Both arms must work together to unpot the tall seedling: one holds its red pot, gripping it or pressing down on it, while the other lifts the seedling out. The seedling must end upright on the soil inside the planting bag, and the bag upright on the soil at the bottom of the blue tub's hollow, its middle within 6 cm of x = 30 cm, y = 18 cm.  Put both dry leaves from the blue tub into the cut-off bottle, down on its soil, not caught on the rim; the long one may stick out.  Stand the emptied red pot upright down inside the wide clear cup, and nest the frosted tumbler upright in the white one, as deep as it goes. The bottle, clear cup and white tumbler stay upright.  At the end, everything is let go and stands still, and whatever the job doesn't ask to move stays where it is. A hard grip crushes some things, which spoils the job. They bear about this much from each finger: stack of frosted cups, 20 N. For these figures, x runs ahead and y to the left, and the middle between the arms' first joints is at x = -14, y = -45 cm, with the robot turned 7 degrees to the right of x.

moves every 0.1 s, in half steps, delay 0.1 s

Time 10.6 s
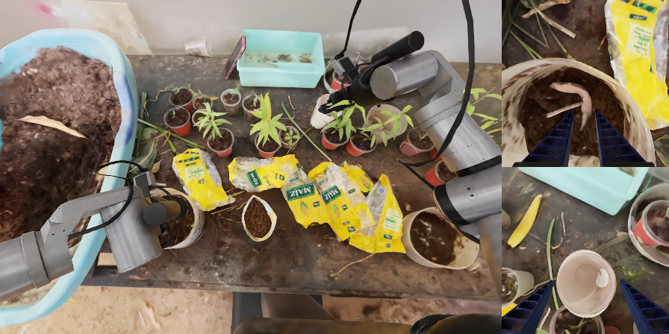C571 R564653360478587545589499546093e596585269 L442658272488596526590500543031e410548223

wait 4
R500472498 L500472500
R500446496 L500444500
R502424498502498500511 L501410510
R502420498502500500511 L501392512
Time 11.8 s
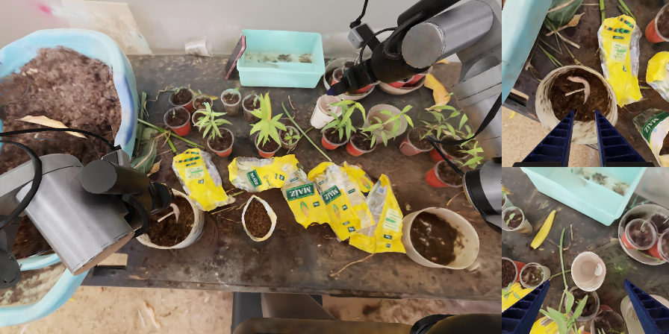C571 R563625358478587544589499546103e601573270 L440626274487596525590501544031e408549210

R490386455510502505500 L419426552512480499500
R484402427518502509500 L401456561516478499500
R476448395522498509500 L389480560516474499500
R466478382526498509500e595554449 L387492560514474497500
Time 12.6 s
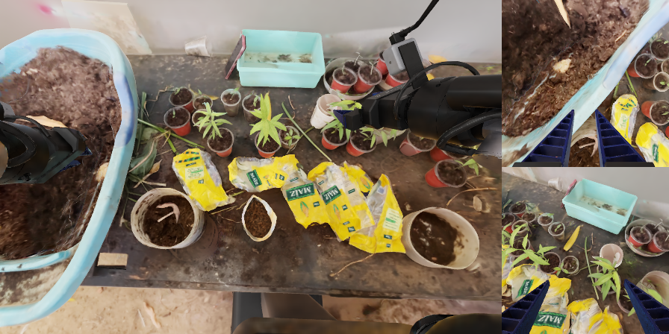C571 R554602323470569566591499542103e627578256 L400612297479590539573488568031e407550209

R490500457510500503500 L395538558514474499500
R499502486 L399550559514472499500
R504500500 L405564557512472501500
L409572557512474501500
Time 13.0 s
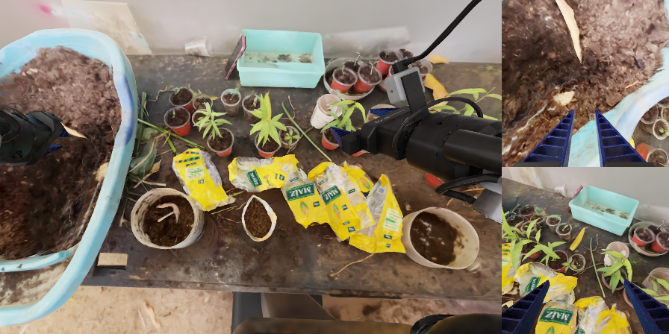C571 R552602315468564570591499542103e630580253 L380620311473585545559478578031e409548219

L413580551512474501500
L411582549512474503500
L428568540508480502500
L440552529506484502500
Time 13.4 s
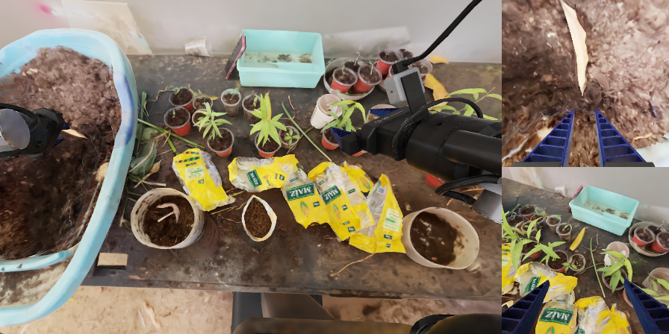C571 R552602315468564570590499543103e630580253 L365636324466581547544470584031e414551236

L465526514504492502500
Re504490498 L486510501
Re504490498
hold
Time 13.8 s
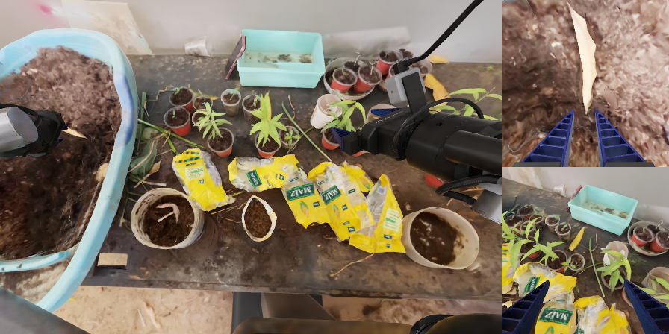C571 R553602315469564570591499542103e630580253 L359640326463580547540468586031e417558243

hold
hold
L491514514508500506500
L483528525515500511500
L481540523513502513500
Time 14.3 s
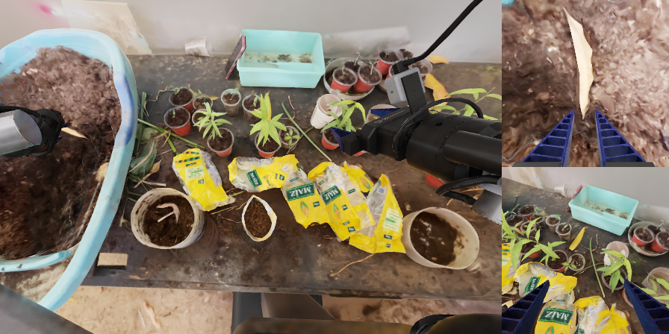C571 R553602315468564570591499542103e631579253 L358642329460576551541465584031e417559244

L479536521511500511500
L483530519506500506500
L485524515
L485516511
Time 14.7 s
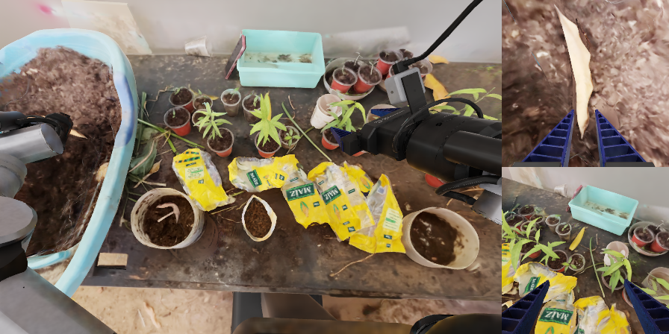C571 R553602315468564570591499542103e631579253 L355648334456570556545463581031e418567247

L488512507
L492506504502498500495
L498502500502498500495
L498500500500500500494
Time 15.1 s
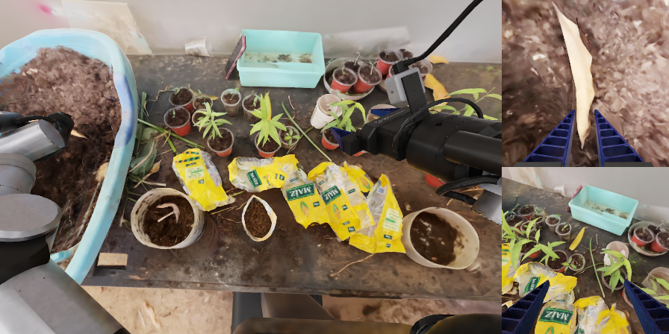C571 R553602315468564570591499542103e631579253 L353651335456570556544462582028e420573249

L498498498498500500494
L498500500500498500494
L502502500500500500494
L502502500500502500494
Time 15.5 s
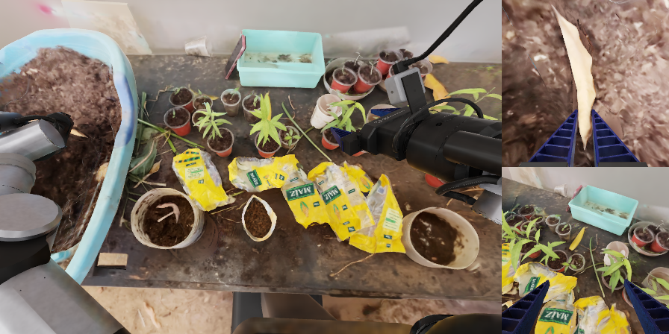C571 R553602315468564570591499542103e631579253 L353650335455570556544462582021e420573249

L502500500500500500495
L500500500500498498495
L500502500500500500507
hold
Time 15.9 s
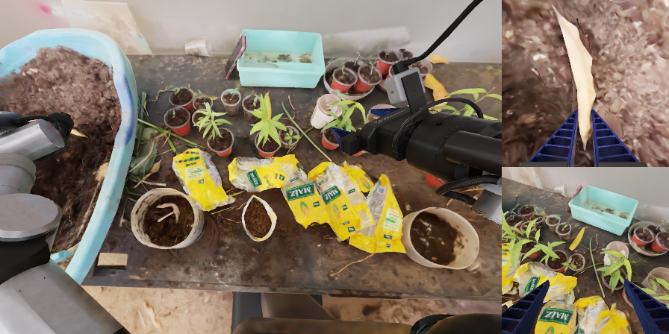C571 R553602315468564570591499542103e631579253 L353650335456570556543462582021e420573249

hold
hold
hold
L504476492494502498500
L511454485490502493500
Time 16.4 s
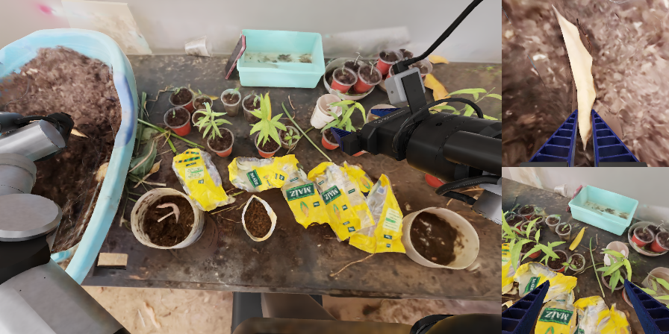C571 R553602315468564570591499542103e631579253 L353650335456571556544463582021e419572248

L511434481492504496500
L519440475490510497500
L536428458486528499500
L547416445482542501500
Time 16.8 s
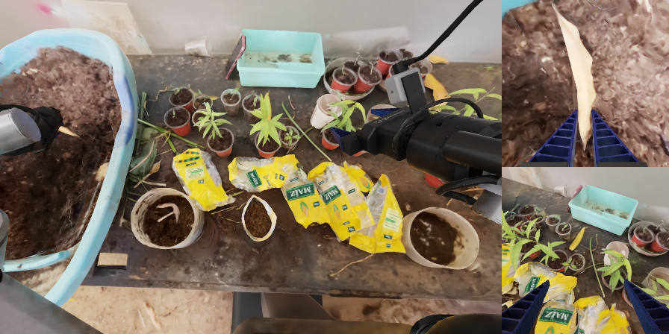C571 R553602315468564570591499542103e631579253 L357638330462576553549469581021e416560242

L554408435480548503500
L565408440480554503500
L572414436480554503500
L576424432480554503500
